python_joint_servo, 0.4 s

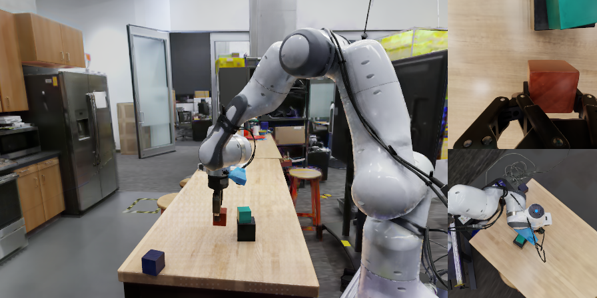R joints -6 18 -1 -126 4 147 -47, 556 -73 76, 1 1 -100, -59 81 0, 51. Camera -75 641 529, 63 -75 -20, -77 -64 0
arm.servo_j([-0.112, 0.322, -0.017, -2.195, 0.069, 2.565, -0.821])
arm.gripper.move(0.051)

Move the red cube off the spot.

arm.servo_j([-0.053, 0.444, -0.096, -1.891, 0.090, 2.366, -0.274])
arm.gripper.move(0.011)
